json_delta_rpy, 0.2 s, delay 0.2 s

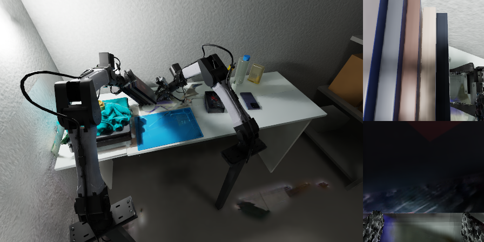R 540 -111 13, 20 84 -50, 97 -23 -1, 70. L 548 36 146, 54 -53 -65, -16 -83 53, 94. Camera -275 158 669, 62 -33 -72, -47 -88 0

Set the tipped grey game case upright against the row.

{"right": {"position": {"x": 0.5, "y": -0.3, "z": 0.0}}, "left": {"position": {"x": -1.6, "y": -7.4, "z": 1.3}, "rotation": {"roll": 2.7, "pitch": -2.0, "yaw": 0.8}}}
